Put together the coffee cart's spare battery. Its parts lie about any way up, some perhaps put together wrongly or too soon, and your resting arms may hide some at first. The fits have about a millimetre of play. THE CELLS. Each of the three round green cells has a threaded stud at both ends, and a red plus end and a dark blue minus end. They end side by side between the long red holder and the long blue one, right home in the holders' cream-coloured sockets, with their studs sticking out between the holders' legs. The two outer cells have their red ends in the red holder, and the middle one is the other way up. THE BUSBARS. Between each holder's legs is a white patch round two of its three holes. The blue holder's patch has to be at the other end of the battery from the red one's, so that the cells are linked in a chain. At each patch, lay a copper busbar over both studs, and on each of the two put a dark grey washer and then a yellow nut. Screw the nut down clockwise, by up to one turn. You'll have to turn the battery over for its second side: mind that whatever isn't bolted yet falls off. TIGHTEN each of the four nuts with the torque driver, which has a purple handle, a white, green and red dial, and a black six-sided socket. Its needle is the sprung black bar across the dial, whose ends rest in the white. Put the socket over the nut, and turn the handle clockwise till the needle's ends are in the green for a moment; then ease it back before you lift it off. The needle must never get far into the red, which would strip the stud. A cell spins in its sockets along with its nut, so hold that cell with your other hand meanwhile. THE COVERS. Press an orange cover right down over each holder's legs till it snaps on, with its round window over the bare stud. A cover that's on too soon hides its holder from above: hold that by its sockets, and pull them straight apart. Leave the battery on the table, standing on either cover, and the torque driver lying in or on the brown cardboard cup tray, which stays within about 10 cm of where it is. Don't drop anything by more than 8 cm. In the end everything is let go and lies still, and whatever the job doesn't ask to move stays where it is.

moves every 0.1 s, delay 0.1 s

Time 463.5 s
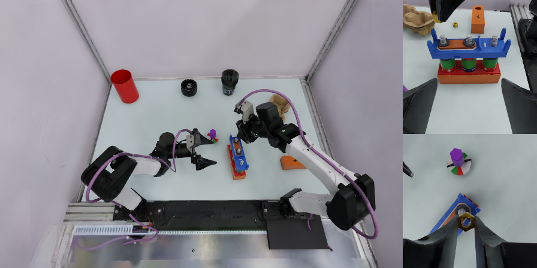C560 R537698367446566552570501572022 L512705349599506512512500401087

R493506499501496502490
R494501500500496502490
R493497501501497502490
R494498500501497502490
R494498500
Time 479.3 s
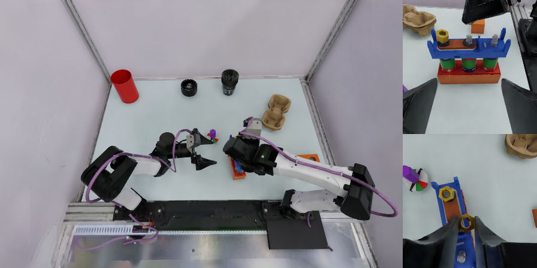C560 R542699356511554583599497489022 L512705349599506512512500401087

R491503500501496502490
R495503500
R495499501501499503490
R494496502502500504490
R494496502502500504490
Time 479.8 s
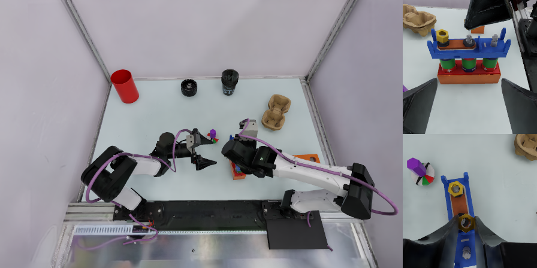C560 R539700354505554584600497496022 L512705349599506512512500401087

R494496502502500504490
R495496501502500503490
R497497501
R498498500
R500498500
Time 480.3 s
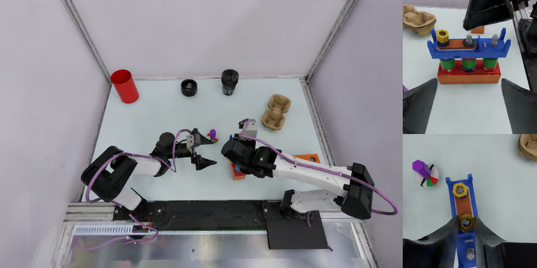C560 R538699355504554584600499496022 L512705349599506512512500401087

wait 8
R500502501
R499505502500500501490
R498505502
R499508502
R499508501500500500490
R499509501
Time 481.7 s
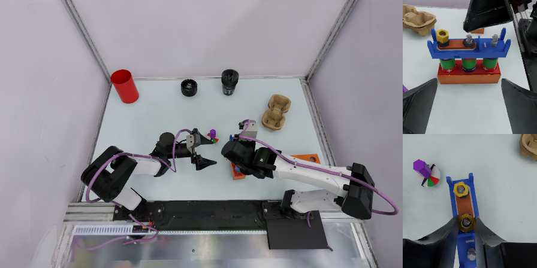C560 R537701355503553585600500496022 L512705349599506512512500401087

R499506501
R498504502
R498502502
R498502502
R499502502
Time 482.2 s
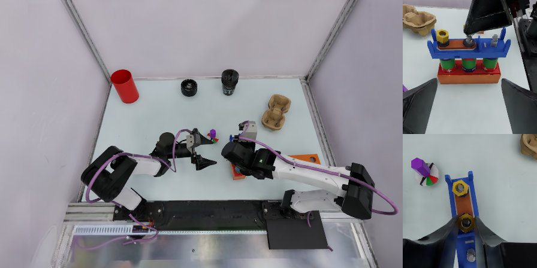C560 R538702355503553585600500496022 L512705349599506512512500401087

R499503501
R499503501
R500503501
hold
hold
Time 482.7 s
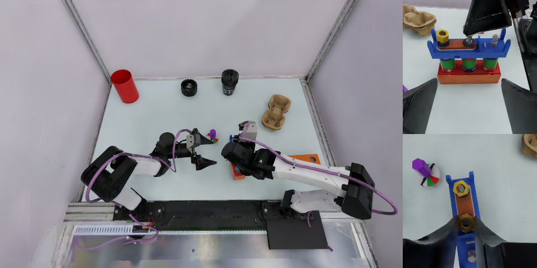C560 R537702355503553585600501496022 L512705349599506512512500401087

hold
hold
R500502500
R501503500
R501502500
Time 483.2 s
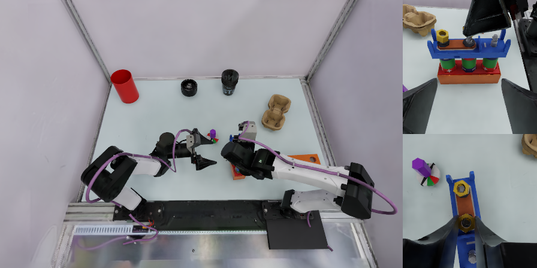C560 R537703355503553585600501496022 L512705349599506512512500401087

hold
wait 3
R500502501499500499490
R500504501499500498490
R499505501
R499506501498500497490
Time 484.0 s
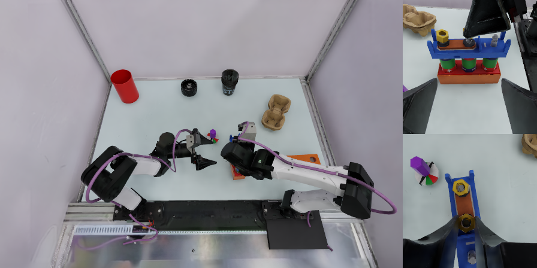C560 R537704355503553584600499497022 L512705349599506512512500401087

R500504501
R500503500
hold
hold
hold
